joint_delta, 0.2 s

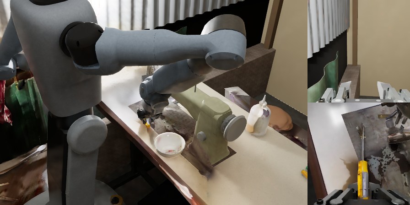R joints -135 -40 53 132 71 -12 18, 259 -99 24, 19 44 -88, 94 -35 2, 17. L joints 81 -62 -24 -117 -28 11 -21, 514 286 133, 98 7 -21, 7 -100 0, 42. Camera -339 -950 909, 48 64 -60, 80 -59 0

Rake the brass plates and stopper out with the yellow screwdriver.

R451493529535538481576483 L500500500500500500500501
